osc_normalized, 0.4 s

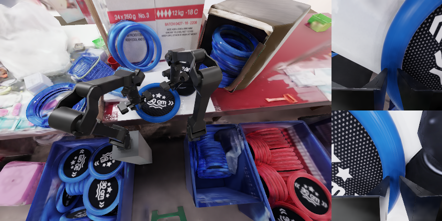R 311 -128 47, -3 -1 -100, 46 -89 0, 13. L 187 108 51, -4 2 -100, 46 -89 -3, 13. Camera -151 -10 624, 47 -7 -88, -12 -99 1

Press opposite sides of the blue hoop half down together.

[0.004, 0.000, 0.013, 0.004, -0.010, 0.001, 0.67, -0.001, 0.001, -0.013, 0.000, 0.000, 0.000, 0.67]
